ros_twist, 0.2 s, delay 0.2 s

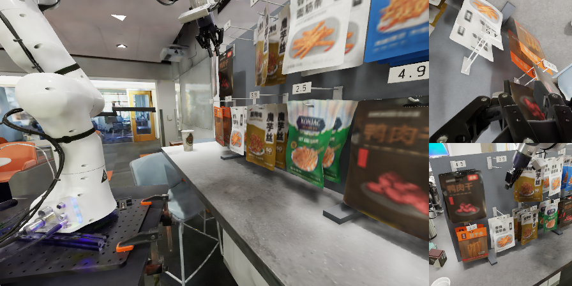R 441 320 544, 30 38 -87, -75 66 3, 34. Camera 316 -531 291, 13 97 -19, 99 -14 -3

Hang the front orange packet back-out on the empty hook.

twist: {linear: {x: -0.044, y: 0.070, z: -0.121}, angular: {x: 0.35, y: -0.27, z: 0.20}}
gripper: {position: 0.034}
